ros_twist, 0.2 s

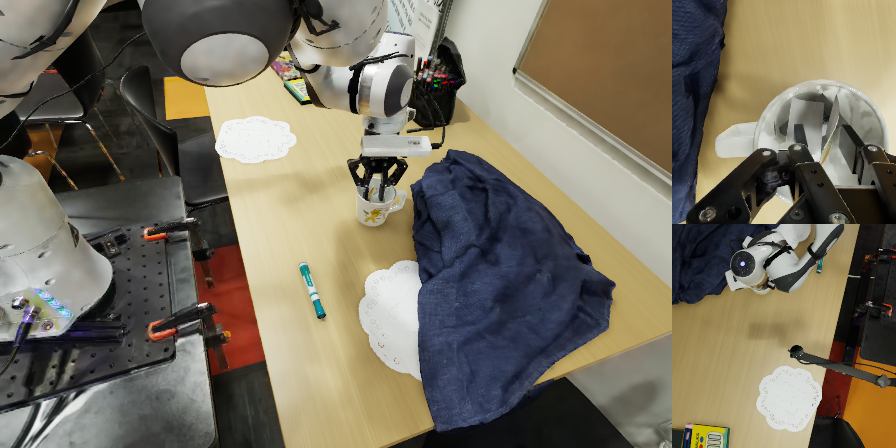R 612 91 74, -4 -17 -98, -97 25 0, 33. Camera 252 -468 650, 30 62 -72, 93 -36 8

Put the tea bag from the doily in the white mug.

twist: {linear: {x: -0.001, y: -0.001, z: -0.002}, angular: {x: 0.00, y: 0.00, z: 0.00}}
gripper: {position: 0.034}
